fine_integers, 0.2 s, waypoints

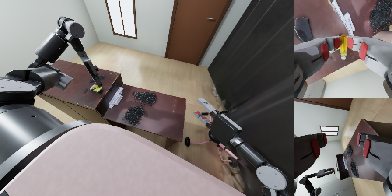R 546 -130 235, 67 66 -33, -24 -23 -95, 106. L 365 633 244, -2 1 -100, -44 -90 0, 17. Base. Head 28 55. Camera 70 39 834, 51 26 -82, 47 -89 0
54566,-12955,23507,-17867,7553,-5323,10600,36544,63341,24373,-30587,7081,262,1699,0,0,0,4874,9586

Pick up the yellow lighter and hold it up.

50755,-10081,24783,-17689,6749,-4955,10600,36999,54370,24867,-31501,1291,643,1648,-30,-2,0,4865,9586
